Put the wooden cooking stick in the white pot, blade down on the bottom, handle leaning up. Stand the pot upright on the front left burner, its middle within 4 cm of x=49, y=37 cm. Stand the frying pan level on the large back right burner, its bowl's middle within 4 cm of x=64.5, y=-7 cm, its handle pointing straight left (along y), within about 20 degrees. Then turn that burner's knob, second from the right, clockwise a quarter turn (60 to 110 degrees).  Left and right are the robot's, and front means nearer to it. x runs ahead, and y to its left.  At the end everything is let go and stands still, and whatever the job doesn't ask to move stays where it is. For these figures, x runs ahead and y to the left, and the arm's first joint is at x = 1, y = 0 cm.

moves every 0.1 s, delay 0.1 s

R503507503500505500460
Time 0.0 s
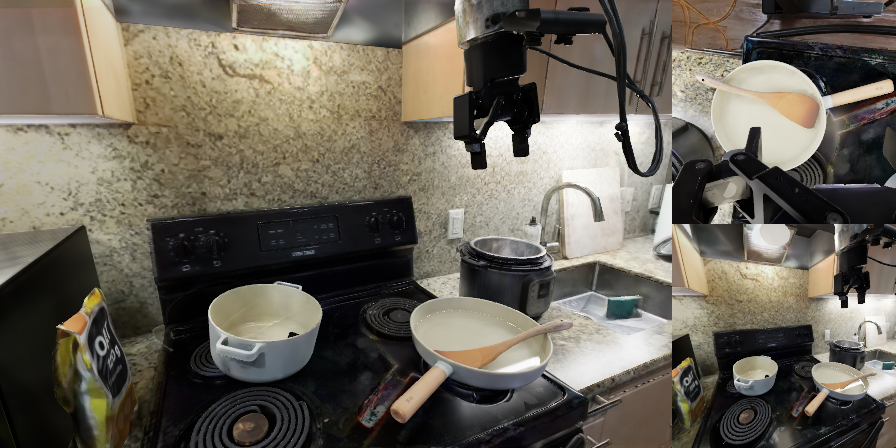C515 R561515372518598499411516456088e609454270

R506513505501510501460
R511523510502518501461
R514531513503523502471
R516536515503526502481
R516538515503528503491
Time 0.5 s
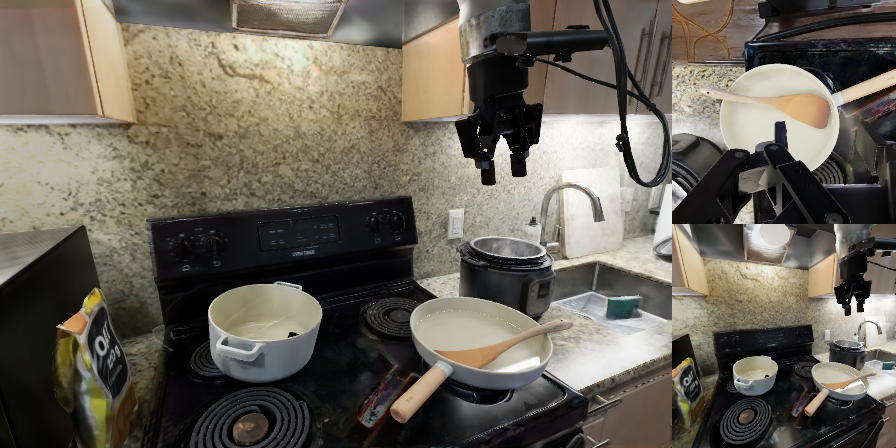C515 R565522375518598497405516474046e607454270

R516537515503528503500
R515537514503529503500
R515536514503529503500
R515536514503529503500
R515536514503529503500
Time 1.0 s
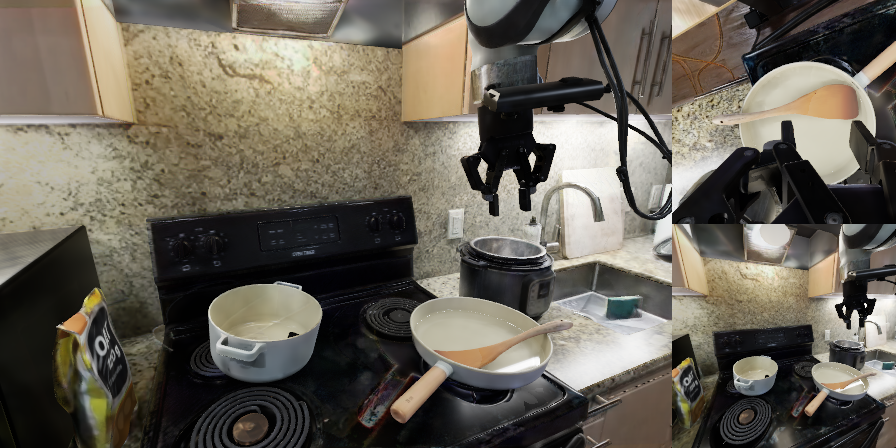C515 R572536380514599495401515509046e603453272

R515536515504529503500
R515537515504529503500
R515537514503529503500
R515536514503529503500
R516536515503529503500
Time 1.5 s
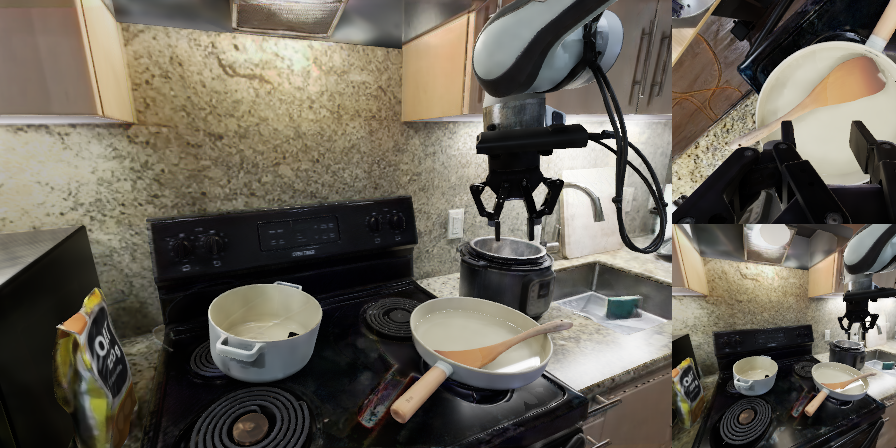C515 R578550386510599495411511543046e600451277

R516536515503529503500
R516536515503529503500
R515536515503529503500
R515536515503529503500
R516537515503529502500
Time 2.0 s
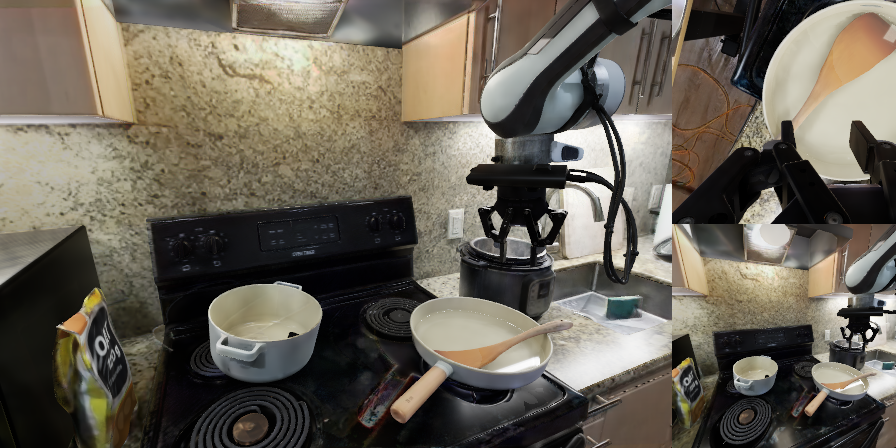C515 R585564392505600496434507574046e597450286

R516537515503529502500
R516537515503529502500
R515535514502527503500
R511526511502521502500
R509522509502518502500
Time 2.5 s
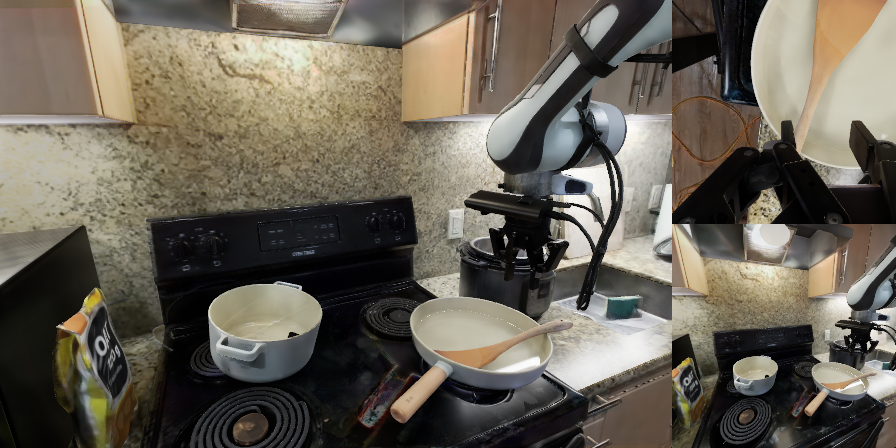C515 R590576396503600497458504591046e596449295

R508518509502516502500
R507516507502515502500
R507515506502514501500
R506512505501511501500
R505511504501510501500
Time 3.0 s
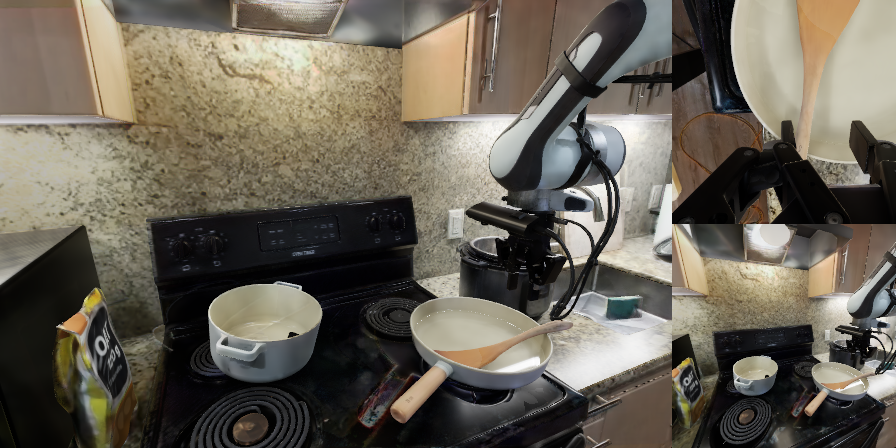C515 R593582399501600499473502596046e595449302

R505509504501509501500
R505509505501509501500
R505509505501509501500
R504508504501508501500
R503505503501506501500
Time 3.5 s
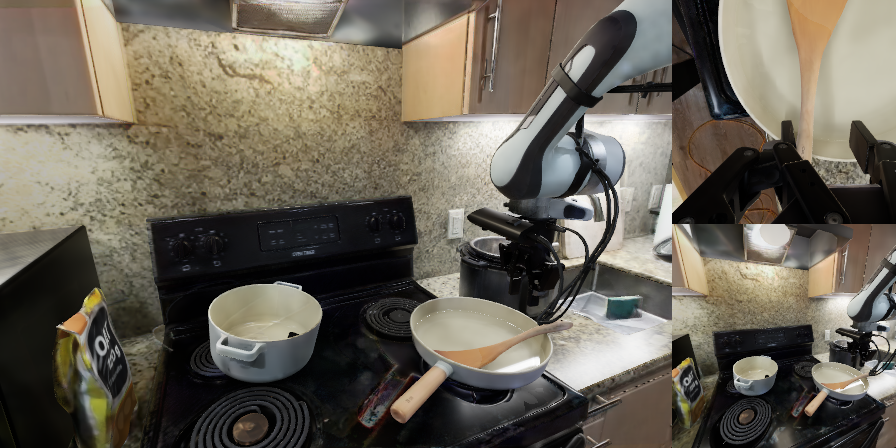C515 R594585400501600499481501598046e596449305

R502503503501504501500
R502501502501503501500
R502500502
R502500502
hold
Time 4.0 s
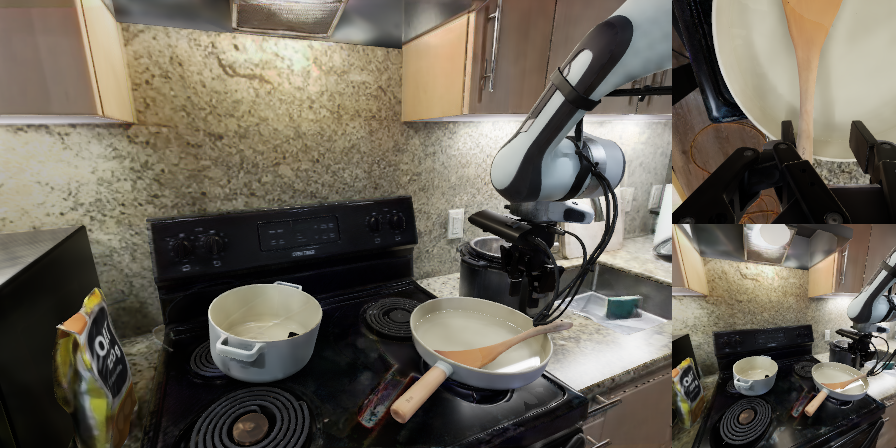C515 R595585400500600499484501599046e596449306

hold
hold
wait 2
R500511499
R500522499500501500500
R500536498500502500500
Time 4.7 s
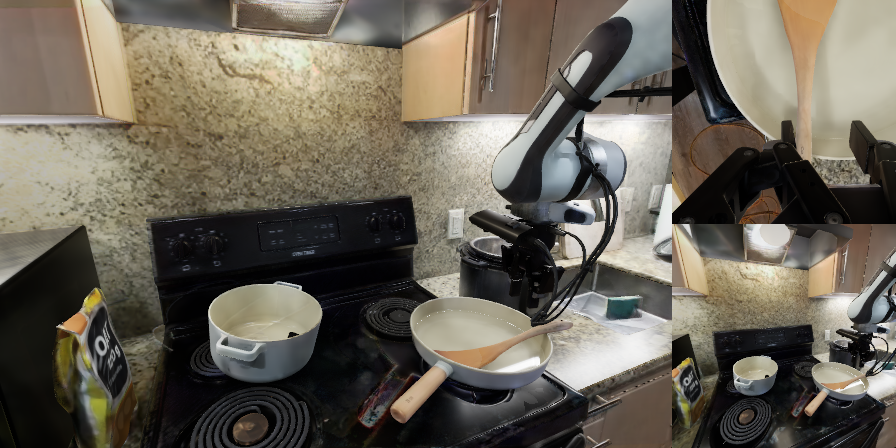C515 R595587401500600500485500599046e596450309

R500544497
R500543498499502500500
R499539499
R499532500
R499526501
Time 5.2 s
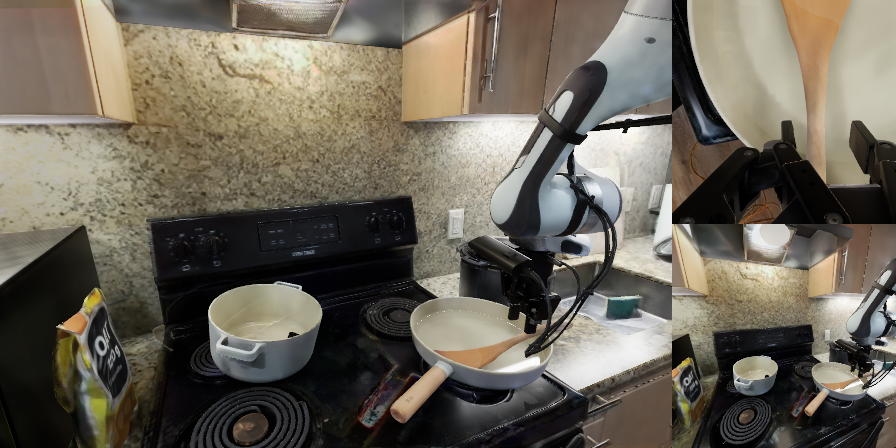C515 R595603400500600500487500599046e596452320

R499520502
R499512502
R499510503
R499508503
R499508503
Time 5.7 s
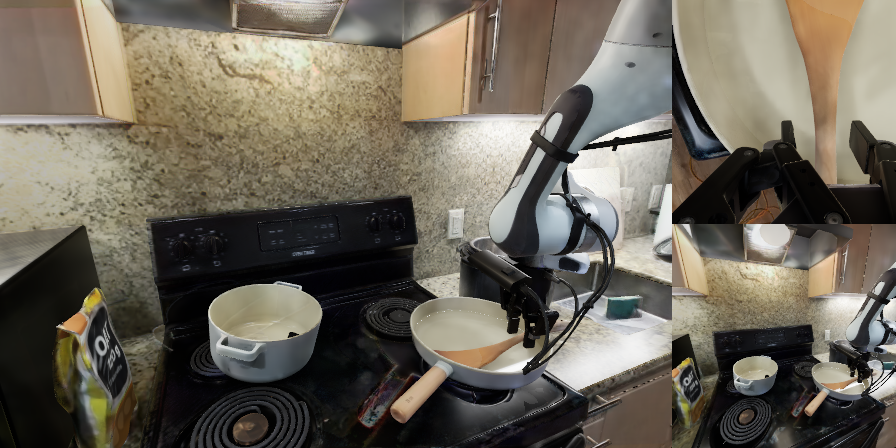C515 R595608399500600500488500599046e596454326

R499509503
R499510503
R499510504
R499507504
R499504504
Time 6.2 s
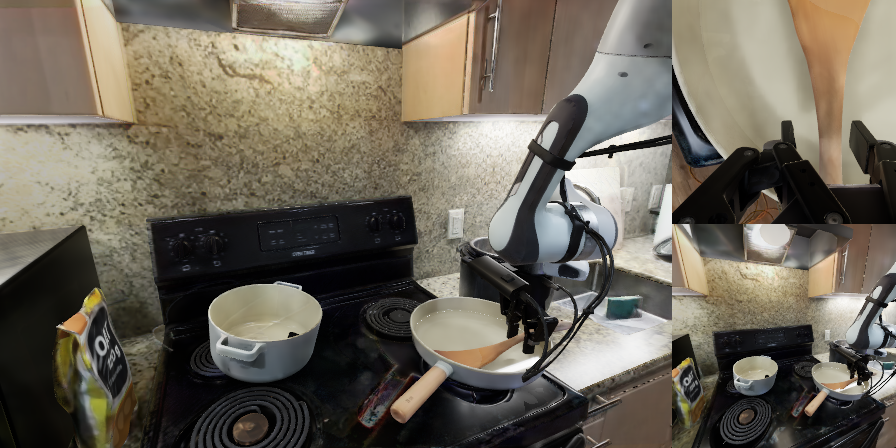C515 R595611399500600500488500599046e596456329

R499501504
R499500504
R499499504
R499500502
hold
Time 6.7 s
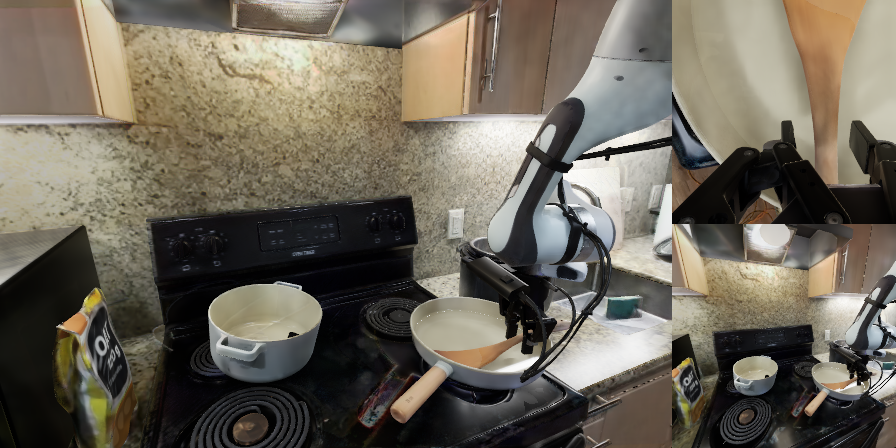C515 R595612400500600500488500599046e596456330

hold
hold
hold
hold
hold
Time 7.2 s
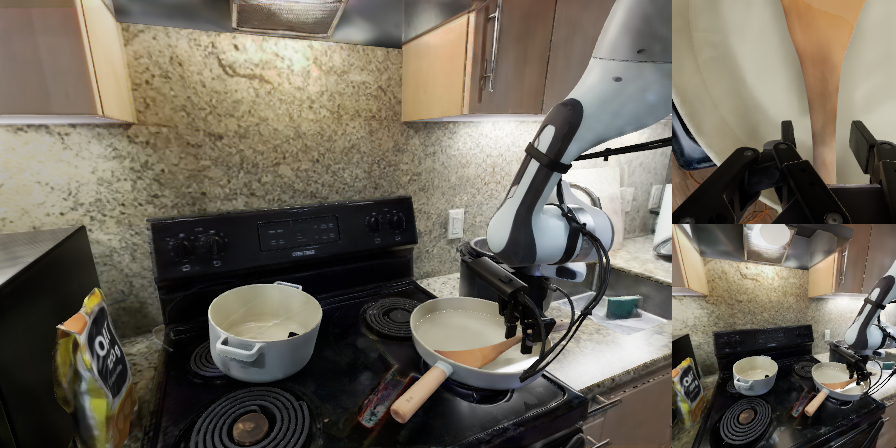C515 R595612400500600500487500599046e596456330

hold
hold
R500499499500500500460
R500499499500500500460
R500499499500500500460
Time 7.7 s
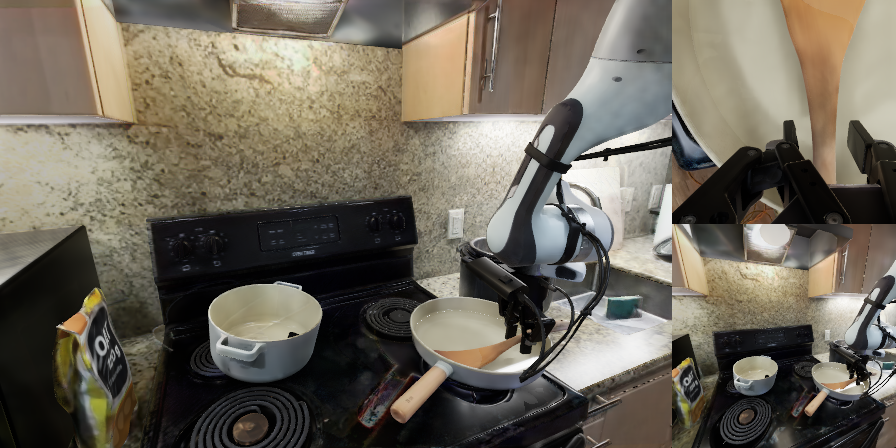C515 R595612400500600500487500599028e596456330

R500499499500500500467
R500499499500500500477
R500499499500500500483
R500499499500500500483
R500499499500500500483
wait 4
R500486499
R500472499
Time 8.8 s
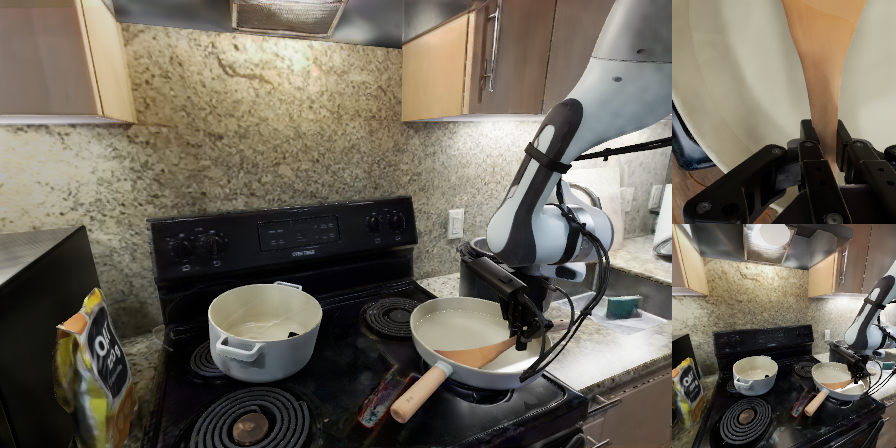C515 R595612400500600500487500599017e596455328

R497450500
R493432501
R481425503
R469424504
R461440504
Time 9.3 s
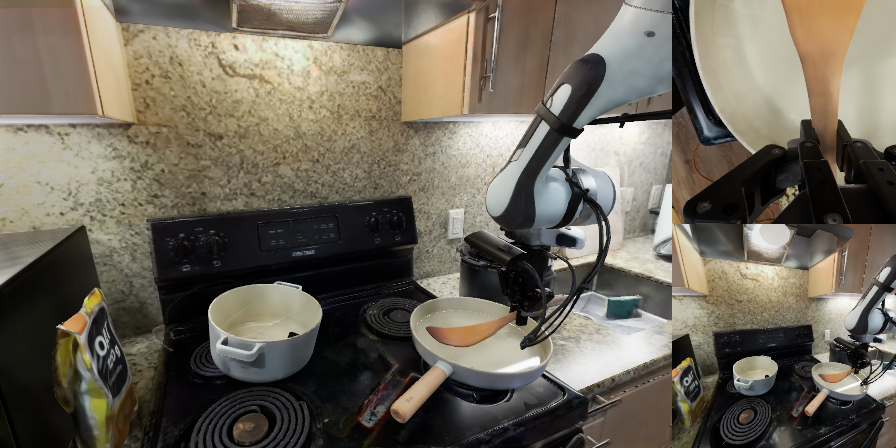C515 R590589401500600499487501599017e595451312

R456456504
R456470505
R468483505
R467488507
R463489508
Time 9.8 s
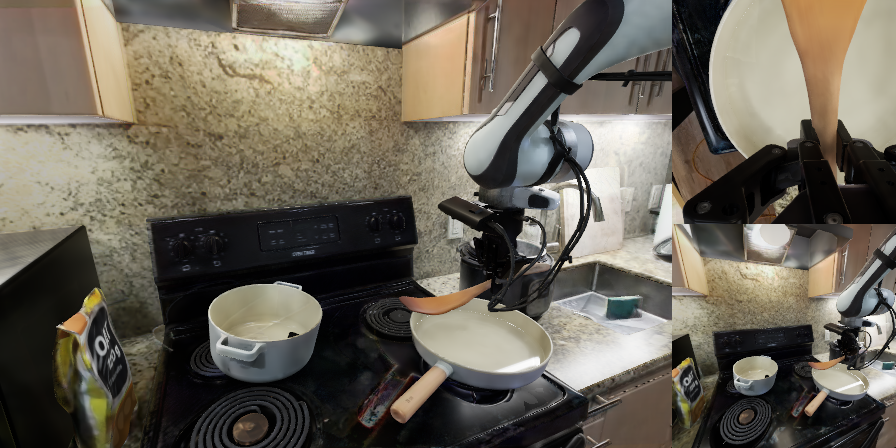C515 R576578401500600500487500599017e594449302

R456487509
R463490509
R461491509
R458492510
R452492511499501500490
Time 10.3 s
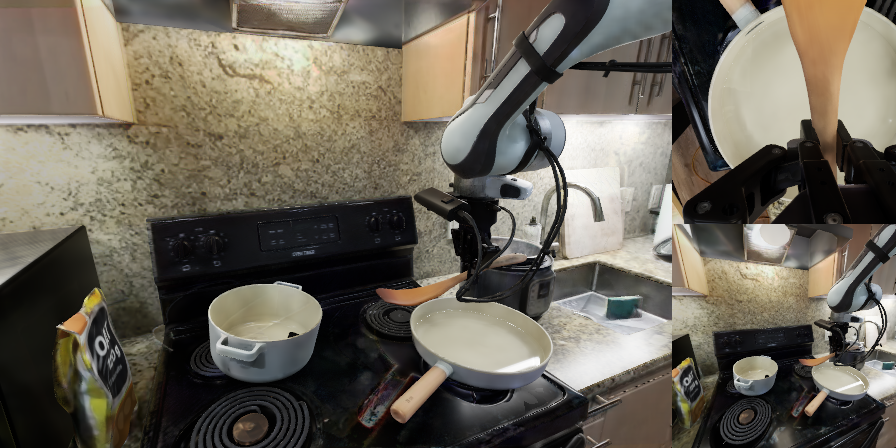C515 R564573403501600501487499599017e592449302

R460495511
R459496512
R458497513
R453497513500500499490
R462499512
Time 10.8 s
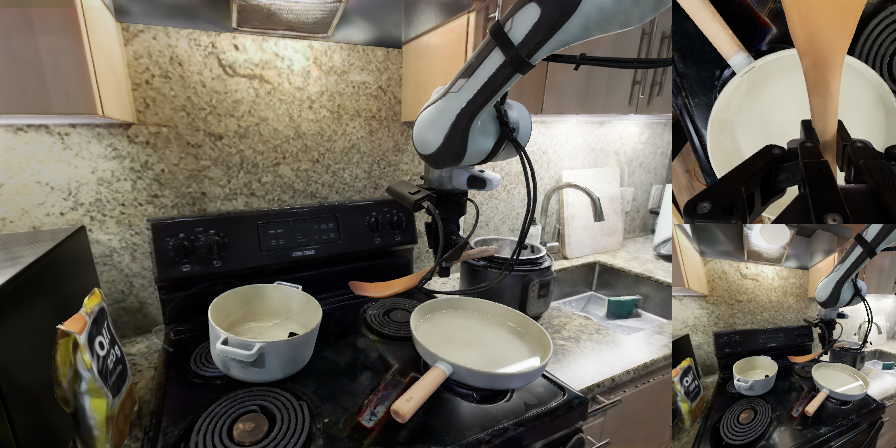C515 R549570404501600501487499599017e590450305

R460500512
R458501513500500498490
R452500514
R461502513500499498490
R459503513
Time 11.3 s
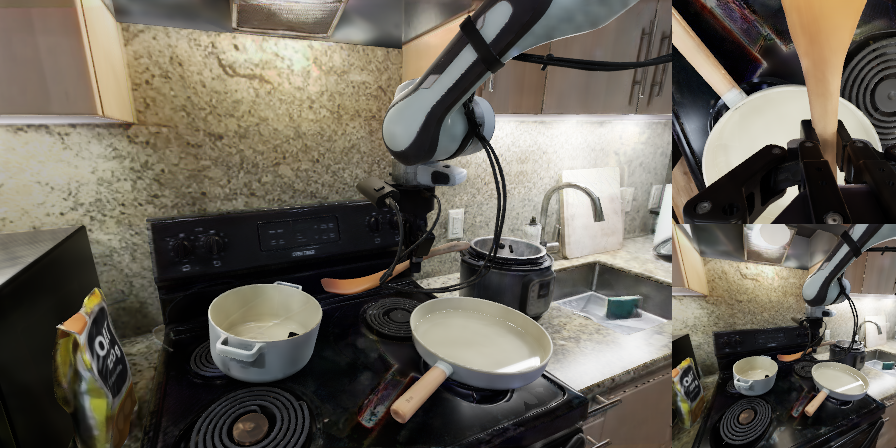C515 R535568406503600502486499599017e587451310

R457504514500499497490
R451504515500499497490
R458504513
R456506513500499498490
R455507514
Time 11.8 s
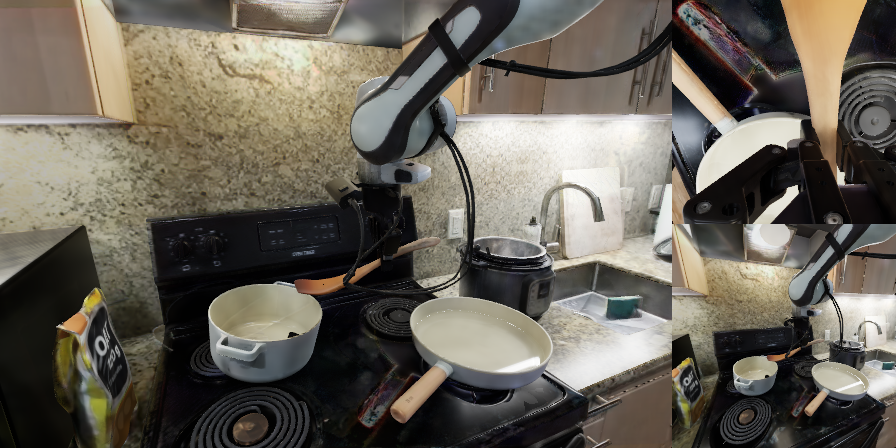C515 R522567408507600503484498599017e583453318

R449507514500499497490
R458507512
R455508513500499498490
R453509514500499498490
R447508514500499497490
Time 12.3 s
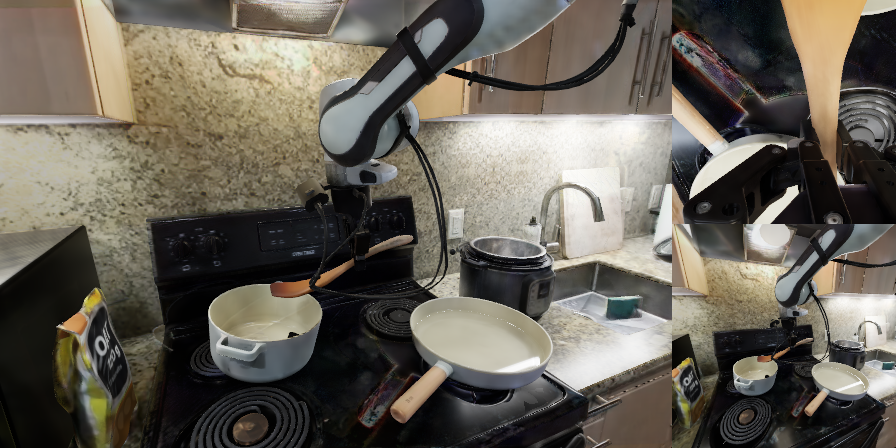C515 R509567410511599504483498598017e578457325

R456508512
R455509512500499499490
R457510513500499499490
R458509513
R460509511499500499490
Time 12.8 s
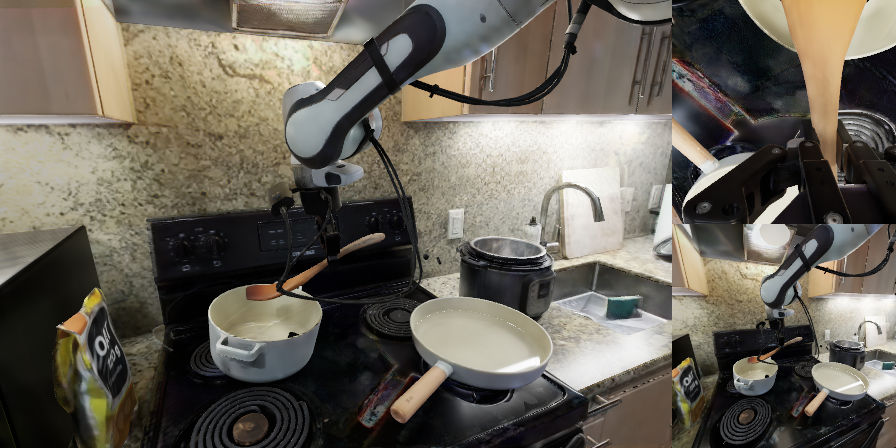C515 R495568412514599506481497598017e571462332

R465509510499500499490
R470509510
R474509510500500500490
R478509509
R480508508500499500490
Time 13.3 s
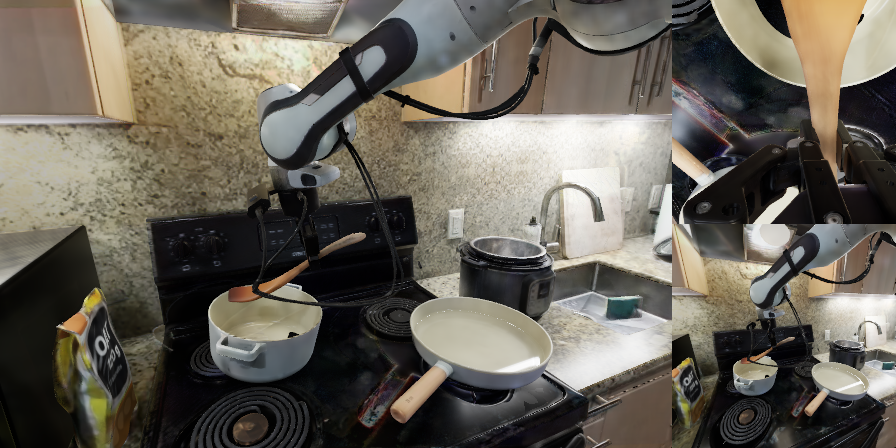C515 R486568413516599506480497598017e566467337

R481508507
R481508507
R481508507500500500490
R485508507
R488509506
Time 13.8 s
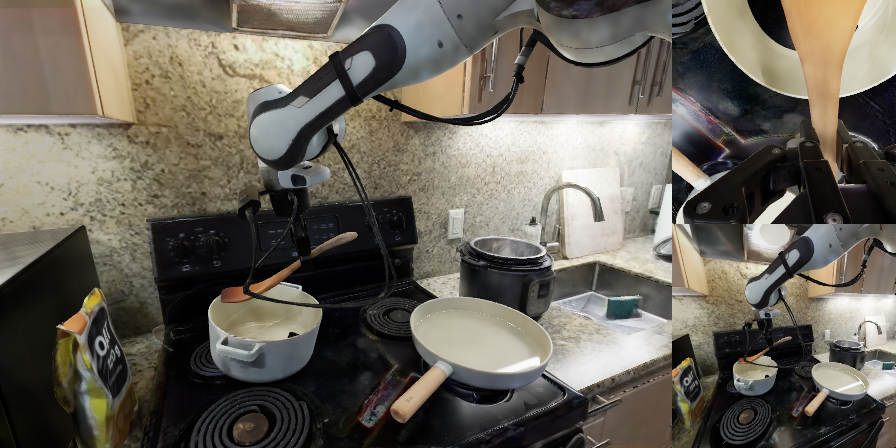C515 R483568414517598506480497598017e564469339

R490509506
R492508506
R492508505
R493508505
R494507504
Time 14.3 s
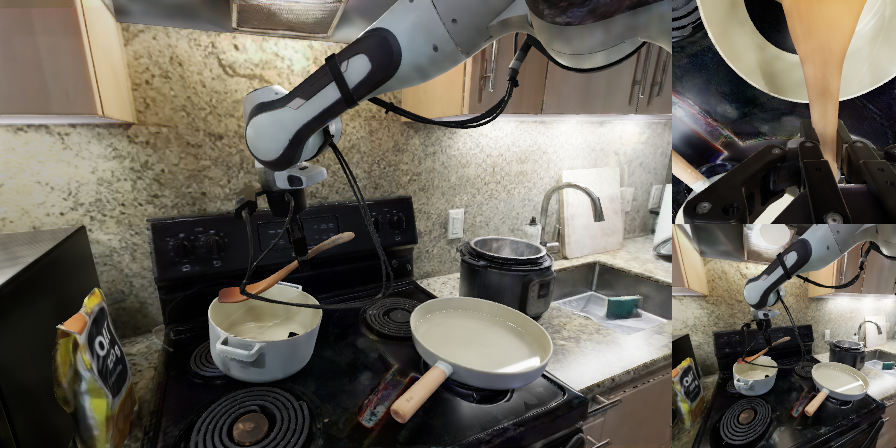C515 R482569414517598506480497598017e563470339

R495506503
R496503502
R498500501
hold
R500498499
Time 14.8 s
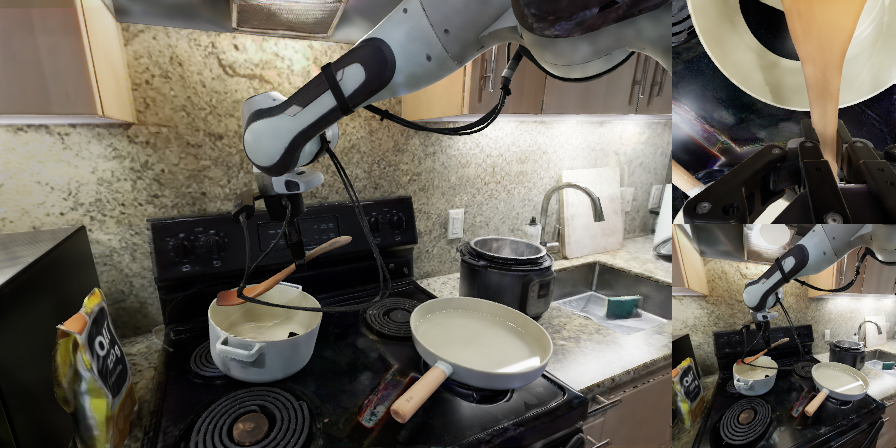C515 R480571415517598506480498598017e561472341

hold
hold
hold
hold
hold
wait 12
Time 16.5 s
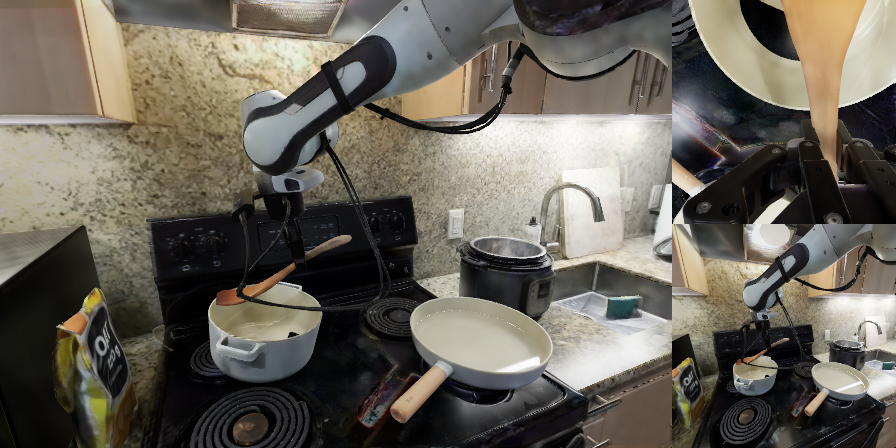C515 R481570415517598506480498598017e561472341

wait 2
R500511503
R500522504
R499536507
R498547510
R497548512
R497550513
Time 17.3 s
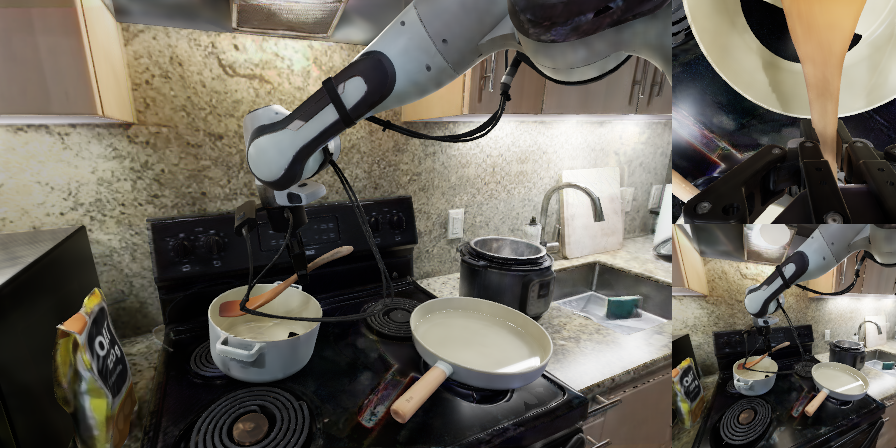C515 R482580415517598505480498598017e561474343

R496547513
R495543512
R495531510
R495526508
R494522508
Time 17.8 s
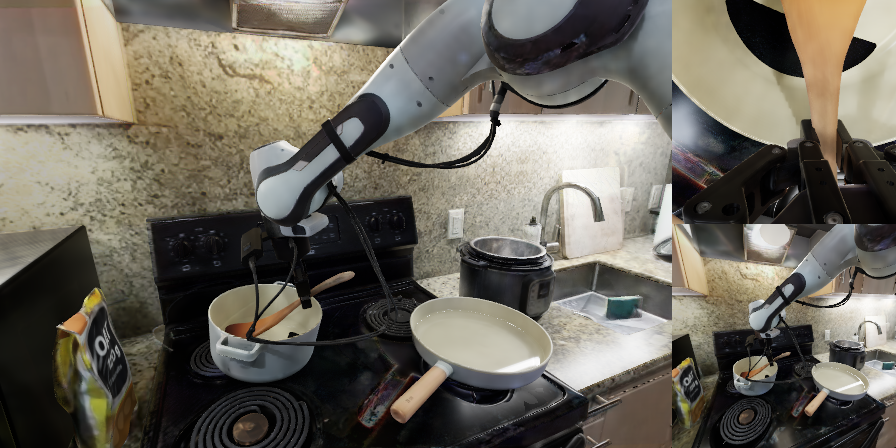C515 R482594416517599504480499598017e559479347

R494521508
R494520507
R495517507
R495515507
R495515507
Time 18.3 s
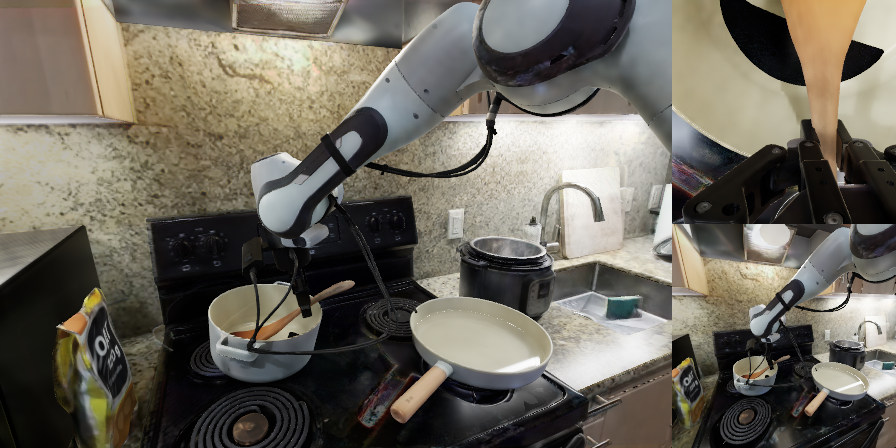C515 R482598417516599504480499598017e557481348

R495515507
R495516507
R495516507
R495513507
R495511507
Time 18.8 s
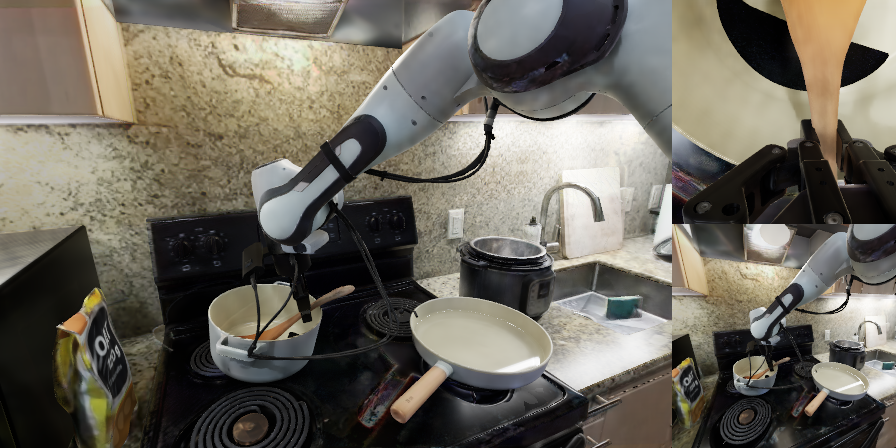C515 R482602416516599504480499598017e557482349

R495508507
R495507508
R495507508
R495507508
R495506506
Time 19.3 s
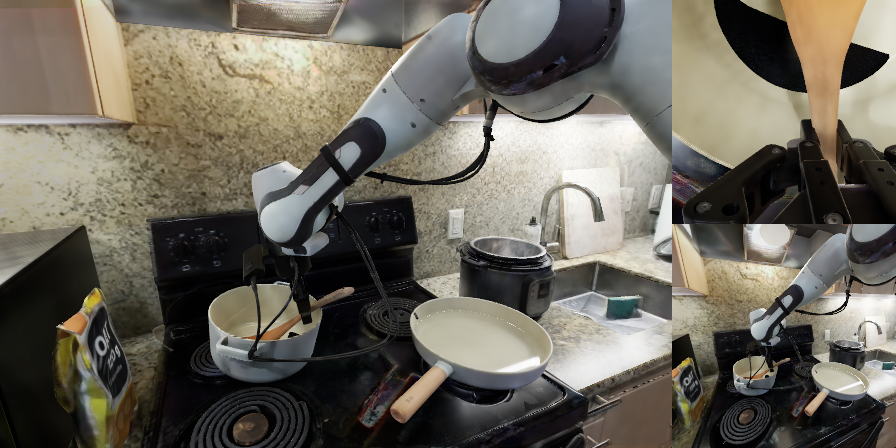C515 R482603417516599505480498598017e556483349

R496504505
R496502504
R498500503
hold
hold
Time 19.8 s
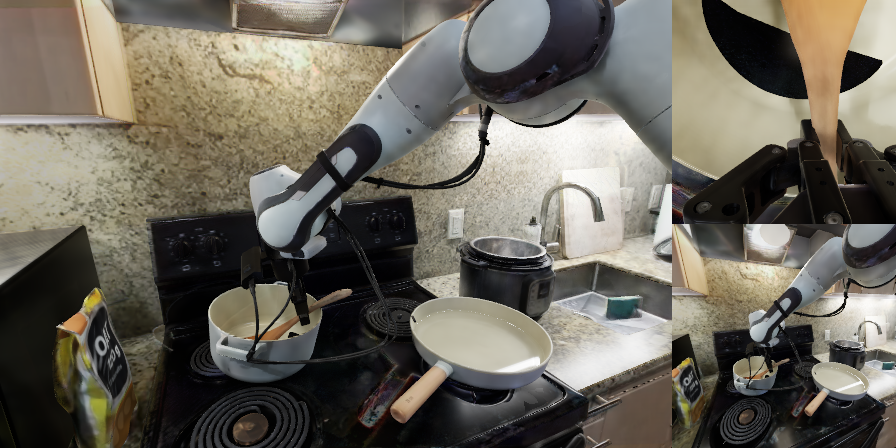C515 R480604419516598506480497598017e555484349

hold
hold
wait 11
R501500499499500499527
R501500499499500499527
R501499499499500499527
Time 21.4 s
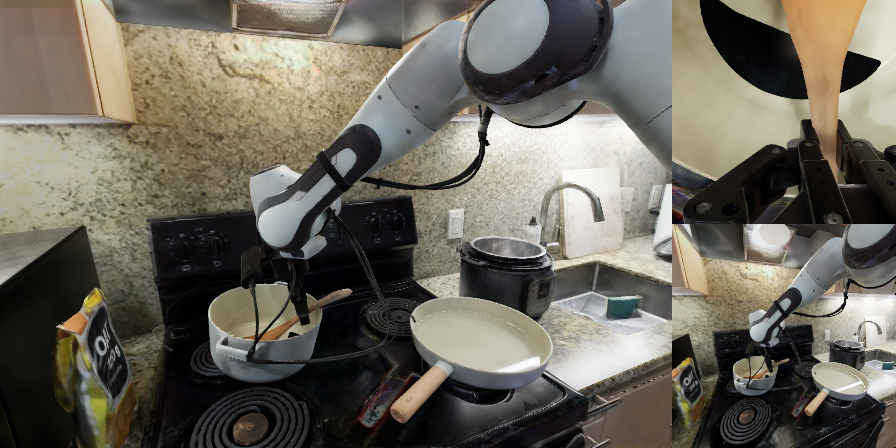C515 R481604418517598506480498598026e555485349

R500499500499500500518
R499499500499500500509
hold
hold
R498500499
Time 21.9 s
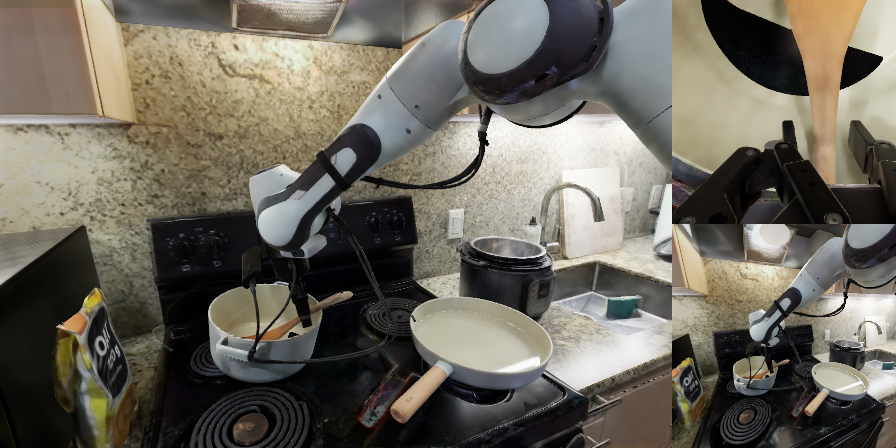C515 R481603419517598506480498598044e555484349

R498501499
R498501499
R498502499
R499502499
R499488499
R499475500
R499453498500499501500
R501436496
R502439482501495505500
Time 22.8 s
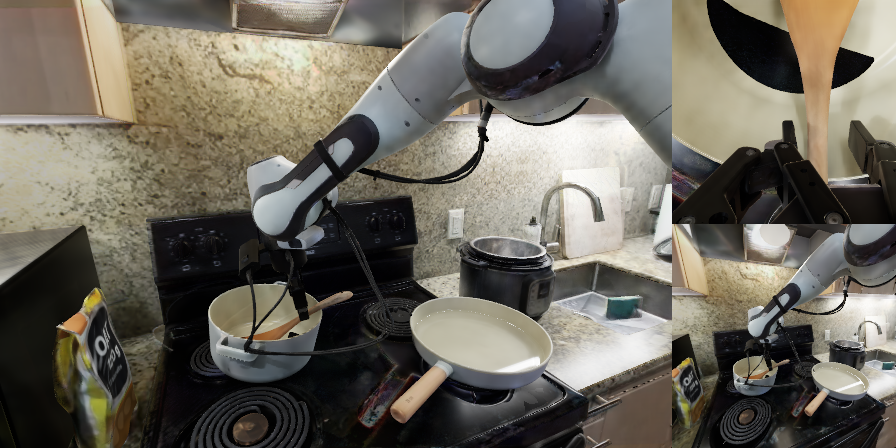C515 R479595419517598505480499598044e556481347

R503449469501491509500
R508467464501490509500
R511485457502488511500
R511496453503487513500
R512502458503489512500
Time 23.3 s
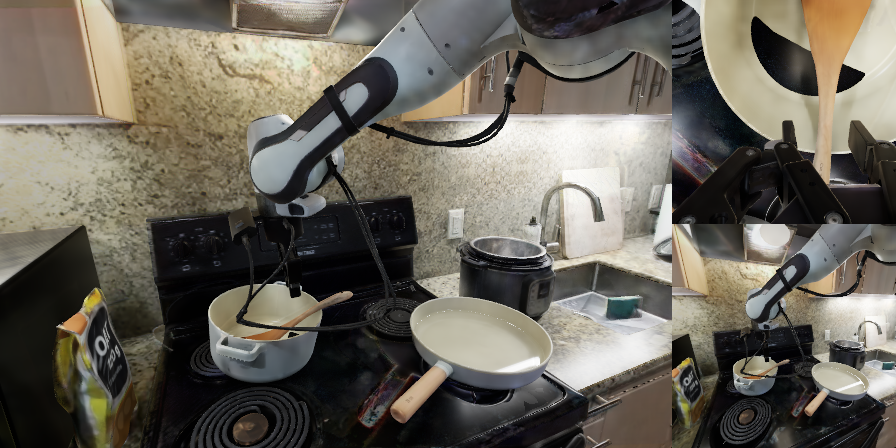C515 R475581408504600506467496594044e563470340

R514502460503490511500
R514500464503491510500
R512499468503492510500
R512498473503493509500
R512497479503495507500
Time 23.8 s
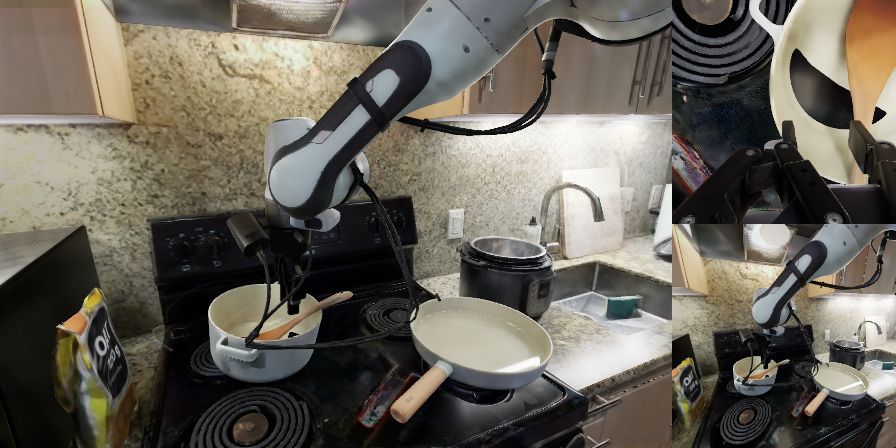C515 R475583395491599506457491590044e568463333

R511497483503496506500
R510497486503497506500
R509497487503497505500
R509498488503498505500
R509497489503498505500
